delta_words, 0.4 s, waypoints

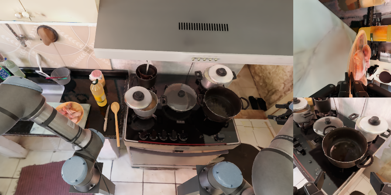R 648 728 406, -49 70 51, 72 0 69, 88. L -583 977 490, 84 51 18, 50 -86 12, 5. Camera 1062, 2 83 55, 100 -2 0

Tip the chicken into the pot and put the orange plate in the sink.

L right 23 up 126 away 120 tipaway 1 ccw 20 tipleft 4 close 5
